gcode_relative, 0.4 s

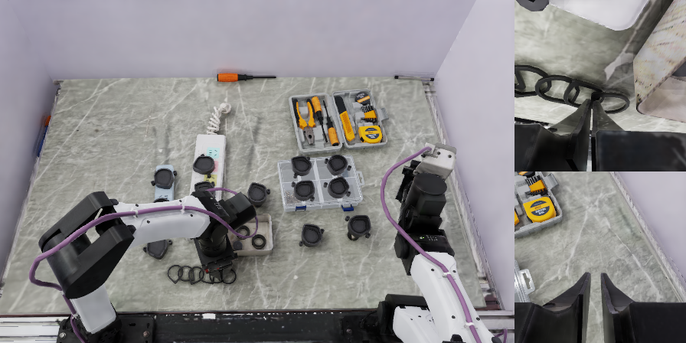R 304 -380 164, 88 -37 -29, -37 -93 7, 11. L 135 65 17, -1 2 -100, 33 -94 -2, 3. Camera -160 -4 976, 51 -2 -86, -1 -100 1

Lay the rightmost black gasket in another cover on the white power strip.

T1 G91 G1 X0.0 Y0.0 Z0.0 A0.0 B0.0 C0.0 S9.9
T2 G91 G1 X15.0 Y5.7 Z53.3 A-1.1 B0.0 C6.4 S0.0
